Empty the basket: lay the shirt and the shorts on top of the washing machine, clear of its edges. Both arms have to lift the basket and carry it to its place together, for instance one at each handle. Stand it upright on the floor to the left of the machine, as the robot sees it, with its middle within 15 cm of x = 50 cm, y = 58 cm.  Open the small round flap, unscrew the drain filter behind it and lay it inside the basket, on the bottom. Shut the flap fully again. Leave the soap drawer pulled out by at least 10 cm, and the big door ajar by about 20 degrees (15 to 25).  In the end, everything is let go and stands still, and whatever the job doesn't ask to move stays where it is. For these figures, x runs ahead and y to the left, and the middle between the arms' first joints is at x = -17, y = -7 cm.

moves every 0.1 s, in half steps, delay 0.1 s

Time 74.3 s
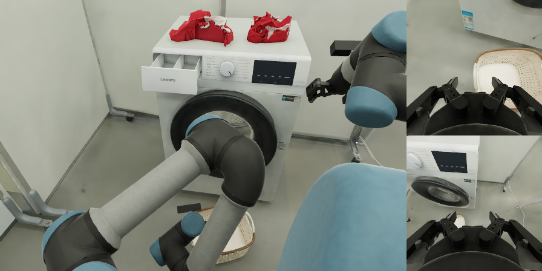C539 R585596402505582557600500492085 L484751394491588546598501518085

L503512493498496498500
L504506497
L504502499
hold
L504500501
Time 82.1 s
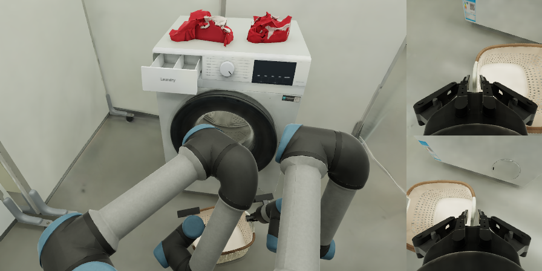C539 R553765414470587538593519531025 L483764398491589544598500521023

R500500500500500500488 L498502500500500500490
R500500500500500500491 L500500500500500500491
R500500500500500500490 L500498500500500500491
R500498500500500500492 L500498500500500500492
R500498500500500500491 L500498500500500500491
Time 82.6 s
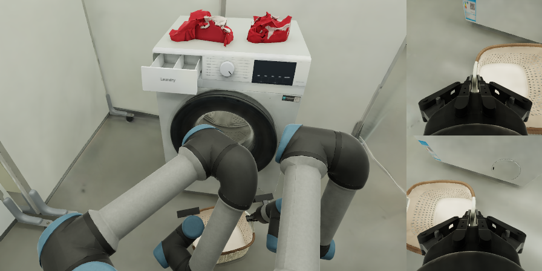C539 R553765414470587538593519530013 L483765398490589544598500521012

R500498498500500502492 L500498500500500500492
R500498500500500502489 L500498500500500500490
R500498500500500502489 L500498500500500500490
R500486500 L500486500
R500476498 L502474502
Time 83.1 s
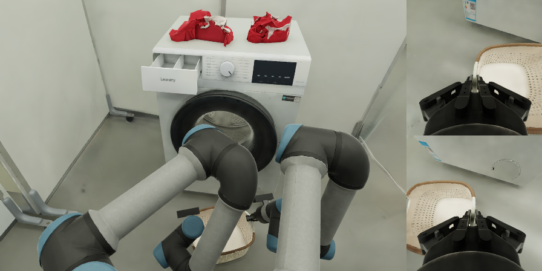C539 R553765414469587538593520530012 L483765398490589544598500521010

R502464500 L502462502
R502456500 L502456502
R502452500 L502452502
R500450500 L502450502
R500456500 L502456502
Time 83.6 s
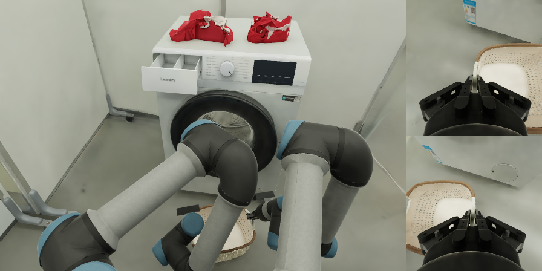C539 R553760414469587538593520530012 L483760398490589544598500521010

R500466500 L502466502
R500478500 L502478502
R500486500 L502488502
R500492500 L502492502
R500496500 L502496502
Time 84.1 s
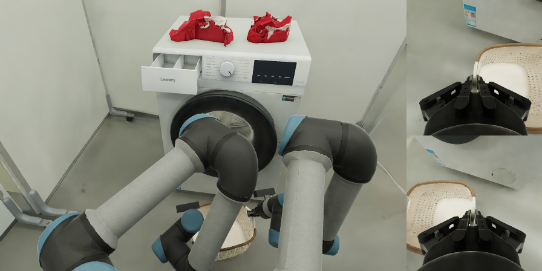C539 R553756414469587538593520530012 L483755398490589544598500521010

hold
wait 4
R491502504 L491500506
R479502506 L480500512
R469502510500502498490 L468500516
R461502511 L461500519500502500490
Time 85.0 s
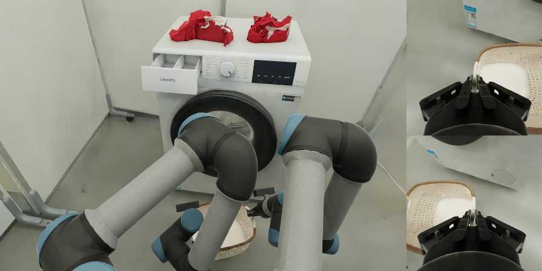C539 R552755414469587538593520530012 L482755398490589544598500521010

R457502512 L457502520
R455502512500504500490 L455502520
R453502512 L453502521500504500490
R455502512 L455502520
R455504512 L453504521
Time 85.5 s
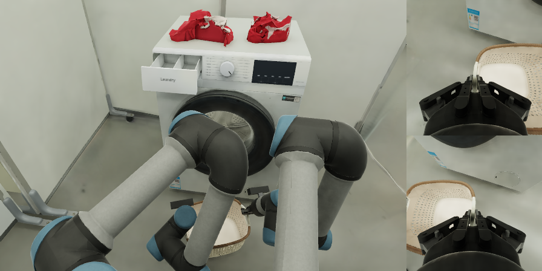C539 R546755416470587539594519529012 L476754401491589544598500520010

R453504512500502500490 L453504519
R453504512 L453504519500504500490
R453504512498504500490 L453504519
R453504512 L453504519
R453506510 L453504519
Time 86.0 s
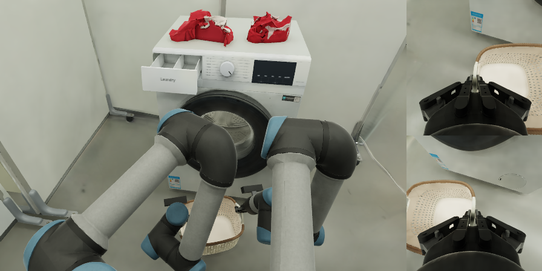C539 R540754418471587539594519528012 L470754404491589544598500518010

R453506510 L453504519498504498490
R453506510500502500490 L455504518
R453506510 L453504519
R453504512500504500490 L453504519
R453504512 L453502521500502500490
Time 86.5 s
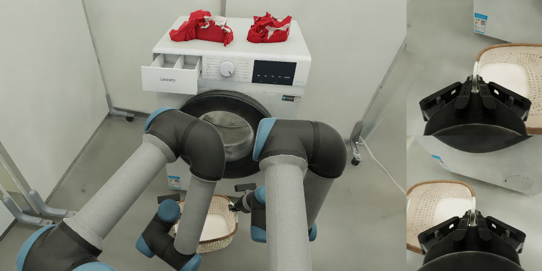C539 R533755420471587539595519526012 L463754407492590544599500517010

R453504512 L453502521
R455504512 L453502521500504500490
R455504512500504500490 L453500521
R455506512 L453500521
R455506512 L455500520
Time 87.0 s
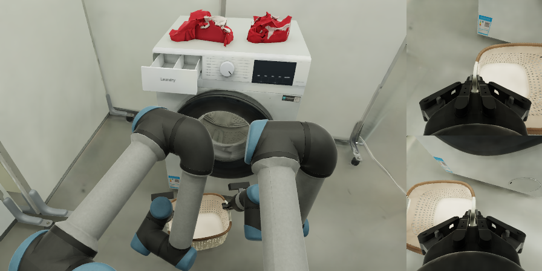C539 R527754422472587540595519525012 L456755410493590544599500515010

R456506514 L455500520500504500490
R456504514500504500490 L455500520
R455504512 L455502520
R455504512 L455502520
R453504512 L453502521500504500490
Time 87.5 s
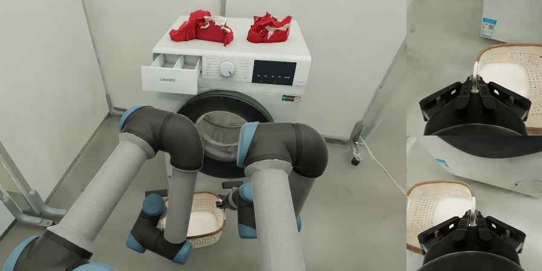C539 R520754424473587540595519523012 L450755414494590544599500514010

R453504512500504500490 L453500521
R453506512 L453500521
R455506512 L455500520
R455506512 L455500520500504500490
R455506512500504500490 L455500520
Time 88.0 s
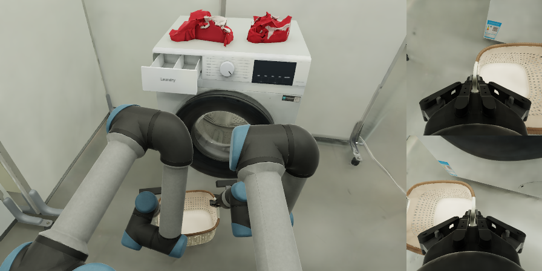C539 R514754426473587541596519522012 L443755417494590544599501512010

R455504512 L455500520
R455504512 L455500520
R454504514500504502490 L455502520500504498490
R454504514 L453502523
R454504514 L453502523
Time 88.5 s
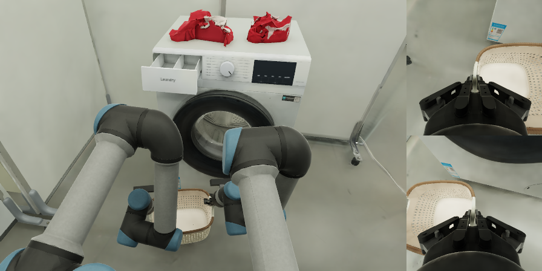C539 R508754428474587541596519520012 L436755420495590544599501511010

R455504512500504500490 L455500520
R455504512 L455500520500504500490
R455506512 L455500520
R455506512 L455500520
R453506512500504500490 L455500520
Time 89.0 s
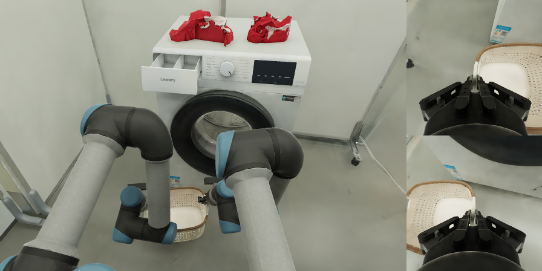C539 R501754430474587542596519519011 L430755423496590544600500509010

R453506512 L453500521500504500490
R453504512 L453500521
R453504512 L453500521
R455504512500504500490 L455500520
R455504512 L455500520
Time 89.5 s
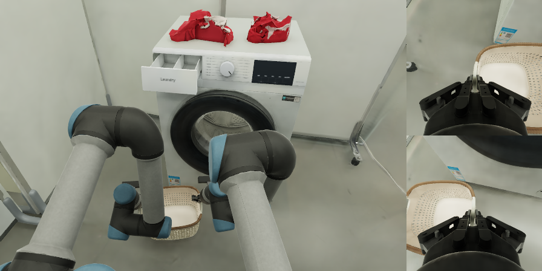C539 R494755432475587542597519517011 L423755426496590544600500507010

R455504512 L455500520500504500490
R455506512 L455500520
R453506512500504500490 L455500520
R453506512 L453500521
R453504512 L453500521500504498490
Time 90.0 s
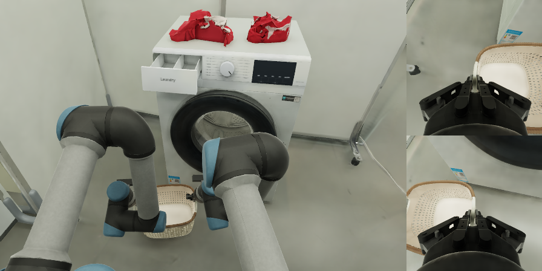C539 R488755434476587542597519516011 L417755429497590544600501506010

R453504512 L453500523
R455504512500504500490 L455500520
R455504512 L455500520
R455506512 L455500520500504500490
R455506512 L455500520
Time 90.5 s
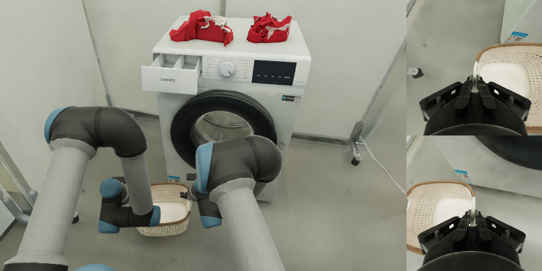C539 R482754436477587543597519514011 L410755432498590544600500504010

R453506512498504500490 L455500520
R453504512 L453500521
R453504512 L453500523500504500490
R453504512500504500490 L453500523
R455506512 L455500522
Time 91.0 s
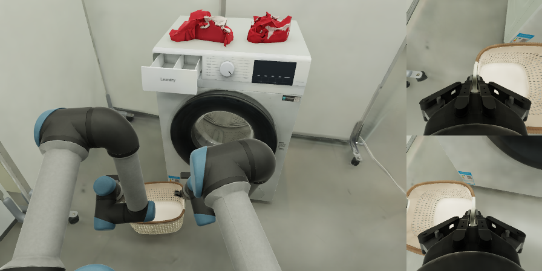C539 R475754438477588543597519512011 L404755435499590544600500503010

R455506512 L455500520
R455506512 L455500520500504500490
R453504512500504502490 L455500520
R453504512 L453500521
R453504512 L453500521
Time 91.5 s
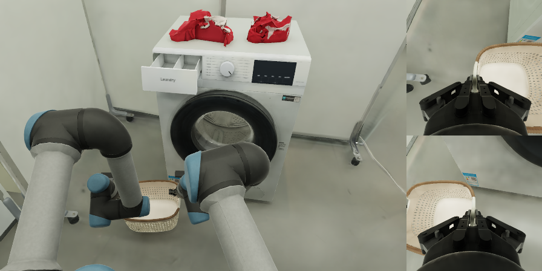C539 R469755440478587543598519511011 L398755438499590544600500501010

R453504512 L453500521500504500490
R453506512500504500490 L453500521
R455506512 L455500520
R455506512 L455500520
R455506512 L455500520500504498490
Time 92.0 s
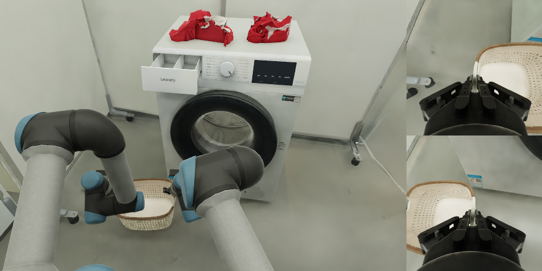C539 R462754442478587544598520509011 L390755442500590544600501499010

R453506512500504500490 L455502518
R453506510 L455502518
R453506510 L453502519
R453506510 L455504518500504500490
R453506510500504500490 L455504518
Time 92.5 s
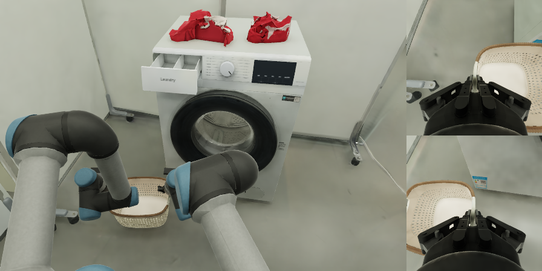C539 R455754445479587544598519508011 L384754445501590544600500498010

R455506510 L456506516
R455506510 L456506516
R455506510 L456508516500504498490
R455506510500502500490 L456508516
R453506510 L454508516
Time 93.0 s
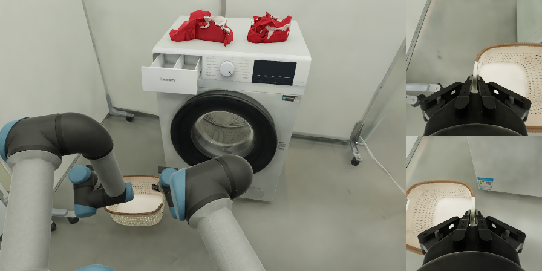C539 R449754447480587545598519506011 L377754448501590545600500496010

R453506510500504500490 L454508516
R453506510 L454508516500504500490
R453508510 L454508516
R455508510 L456508514
R455510510500504500490 L456510514
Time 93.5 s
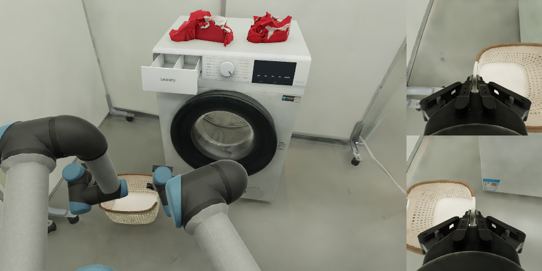C539 R442754449481587545598519505011 L371754452502589545600500495010

R455514510 L458514514
R455516510 L456518514500504498490
R455518510 L456520516
R455520510498504500490 L456522516
R455520510 L456522516
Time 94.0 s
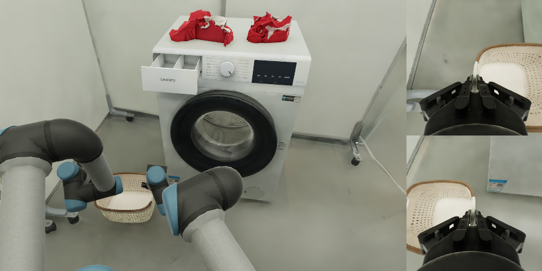C539 R436755451481587545598519503011 L364755455503589545600500493010

R461518509 L462520513
R470528505 L471528507
R480536502 L480538504
R488546500 L488546500500502500490
R491552497 L493552497
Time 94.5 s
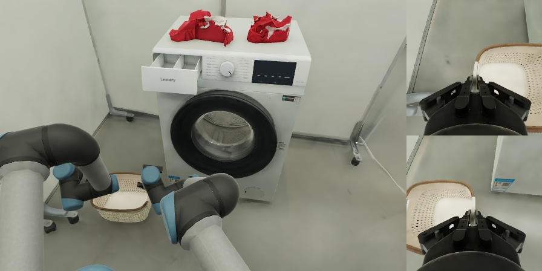C539 R431757452482587545598519502011 L360757457503589545600500493010

R495552497 L495554497
R495542497 L497542496
R497530496 L497532496
R497520496 L497520494
R497512496 L499514494
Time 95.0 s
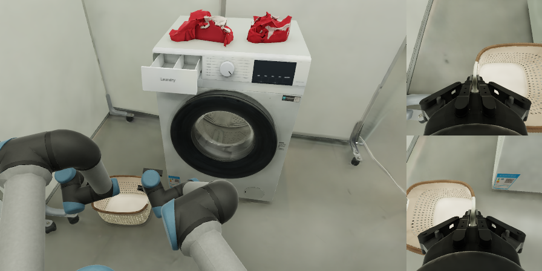C539 R430764452482588545598519502011 L359763457504589545600500492010

R497510496500500500539 L499510494500500500530
R497508496500500500539 L499508494500500500530
R498506498500500500539 L499508496500500500530
R500504498500500500539 L499506496498500500530
R500502498500500500533 L500504498498500498523
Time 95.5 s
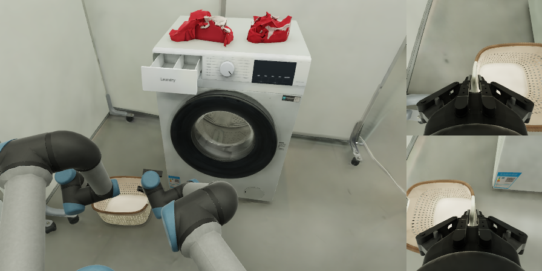C539 R430765452482588545598519502024 L359764457503589545600500492024

R500500500500500500519 L500504498498500498508
R500498502502502500505
hold
R503498504
R500498502
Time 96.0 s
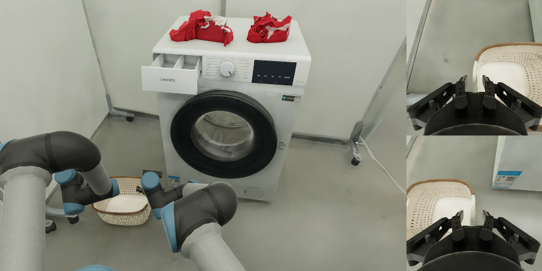C539 R430765452482588545598519502050 L359765457504590544600500492040

R500498502
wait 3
R502488498 L500486498
R503476493 L501474496
R503466491 L501464492
R503454491 L499454492
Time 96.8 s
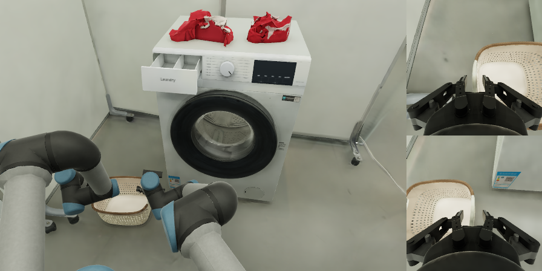C539 R430765451482587545598519501050 L359764456504590544600499492040

R503450491 L499450492
R503448491500498500535 L497446492
R503446491500498500535 L497446492
R503444491500498500535 L497444492
R502444489500500502535 L497444492
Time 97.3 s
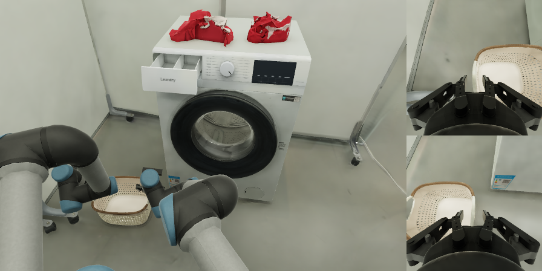C539 R431759450482587545598519502055 L359758455504590544600499492040

R502444489500500502525 L497446492
R503456493500500502512 L497456494
R501468496 L497468496
R500478498 L498478498
R500484500 L498486500
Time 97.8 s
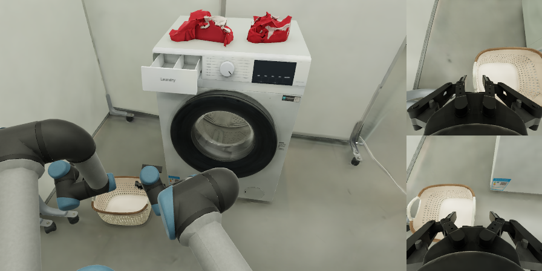C539 R432753448482587545598519502085 L359752453504590544600499492040

R498488500 L500490502
R498490502 L500492502
R498494502 L500494502
hold
hold
